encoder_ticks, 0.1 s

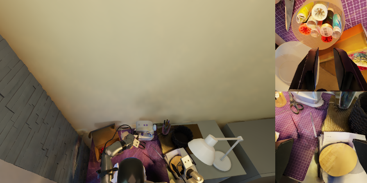R joints 13 -36 -69 -48 14 75 84, 164 -272 198, 74 35 -58, 39 -92 -5, 82. L joints -107 25 -111 20 -18 43 -58, 354 75 88, 23 25 -94, -92 38 -12, 20. Camera -88 -34 1122, 69 0 -72, -3 -100 -3
2197,1640,1261,1500,2210,2903,3005,82,829,2330,788,2280,1838,2536,1392,20

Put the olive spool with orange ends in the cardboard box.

2197,1640,1261,1500,2210,2903,3005,82,839,2328,787,2284,1841,2537,1404,21
